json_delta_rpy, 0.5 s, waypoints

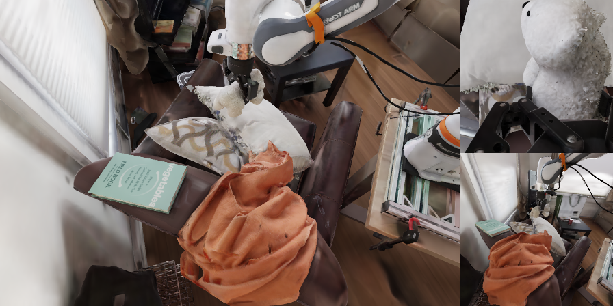R 660 161 473, 2 -1 -100, -87 49 -2, 75. Camera 443 675 1047, 22 -46 -86, -90 -44 0

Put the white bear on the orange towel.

{"arm": {"position": {"x": -100.6, "y": 169.2, "z": 43.4}, "rotation": {"roll": 0.0, "pitch": 0.0, "yaw": -0.2}, "grip": 0.40}}
